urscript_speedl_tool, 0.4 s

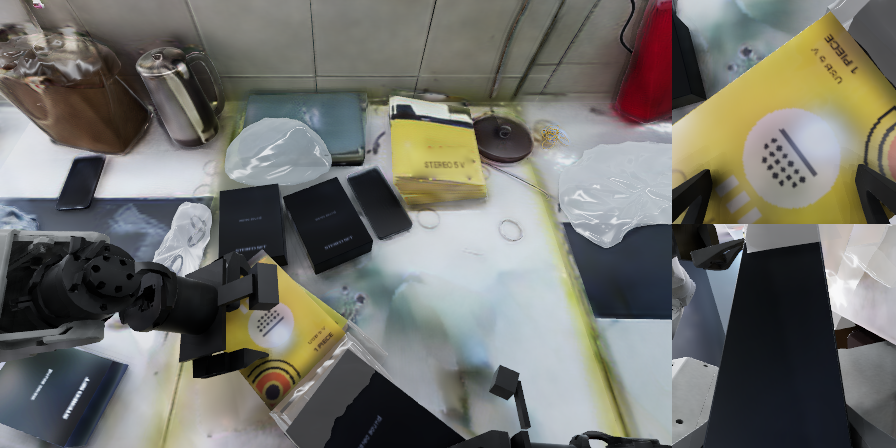R 105 465 -46, -98 17 6, 17 98 -15, 50. L -112 458 114, 50 86 8, 14 0 -99, 89. Camera 639, -1 87 49, 100 1 0

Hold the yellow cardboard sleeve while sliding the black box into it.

speedl(in_tool([0.034, -0.002, 0.028, -0.02, -0.04, 0.01]), a=5) # right
rq_move(231) # right
speedl(in_tool([0.004, -0.002, -0.002, 0.02, 0.01, 0.02]), a=5) # left
rq_move(0) # left
